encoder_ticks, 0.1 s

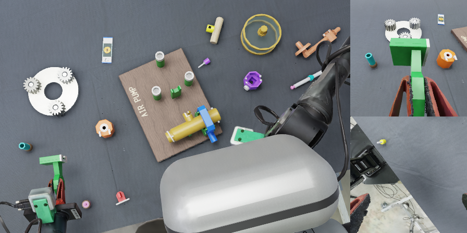R joints 31 148 -22 -8 -90 72, 170 -134 173, -11 9 -99, 80 -58 -14, 91. L joints 32 90 -18 137 71 -100, 236 332 157, 85 -11 -52, -13 -99 0, 12. Camera 166 75 1037, 17 -5 -98, -26 -96 0
2400,3730,1799,1960,1029,2872,91,2409,3067,1845,3604,2852,911,12

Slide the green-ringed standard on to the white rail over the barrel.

2400,3730,1799,1960,1029,2872,91,2401,3076,1842,3590,2856,907,0
